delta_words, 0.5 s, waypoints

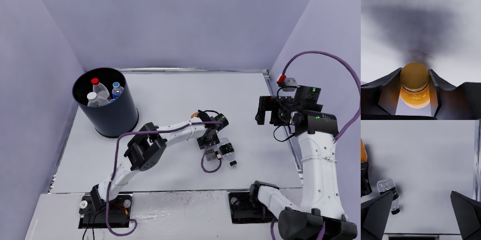R 343 599 383, -3 71 70, 100 1 3, 87. L 121 824 431, 12 96 25, -94 19 -28, 37. Camera 856, 1 85 52, 100 -1 0

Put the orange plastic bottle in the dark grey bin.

R tipaway 0 L left 56 up 148 away 84 tipaway 8 ccw 27 tipright 20 close 37
